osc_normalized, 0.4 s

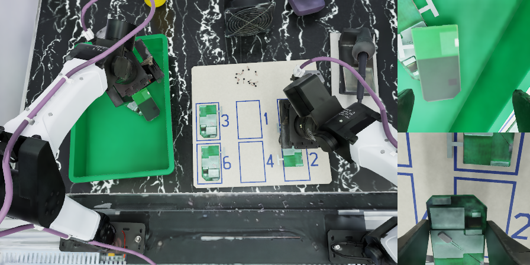R 234 -129 73, 37 17 -91, 9 -99 -15, 44. L 355 227 86, 38 6 -92, 52 -84 16, 77. Camera 3 11 850, 29 9 -95, 4 -100 -8

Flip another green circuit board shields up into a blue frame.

[-0.008, -0.005, -0.078, -0.053, 0.002, 0.001, 0.33, 0.001, 0.012, -0.099, 0.028, 0.008, 0.009, -0.76]
